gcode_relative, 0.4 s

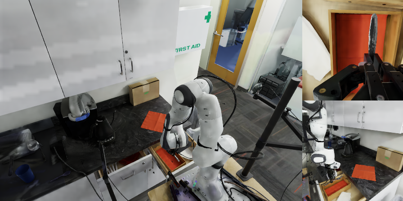R 316 11 189, -1 -1 -100, -13 99 0, 10. Camera -352 551 1360, 71 -36 -61, -46 -89 0

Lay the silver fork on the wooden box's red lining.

G91 G1 X-1.3 Y-0.8 Z-3.9 A0.1 B0.0 C-0.2 S0.0
